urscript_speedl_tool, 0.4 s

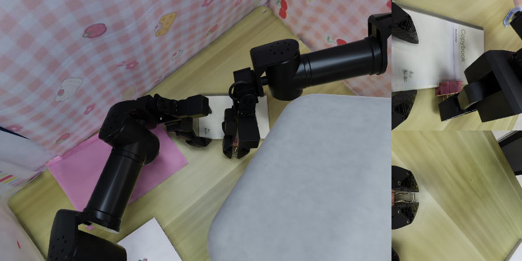R 114 867 123, -1 86 -52, -100 -1 0, 17. L 46 877 213, 65 76 1, -1 2 -100, 78. Camera 886, 0 97 22, 100 0 0

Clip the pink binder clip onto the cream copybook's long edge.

speedl(in_tool([-0.020, 0.000, -0.011, 0.00, 0.00, 0.00]), a=5) # right
rq_move(255) # right
speedl(in_tool([0.000, 0.000, 0.000, 0.00, 0.00, 0.00]), a=5) # left
rq_move(48) # left
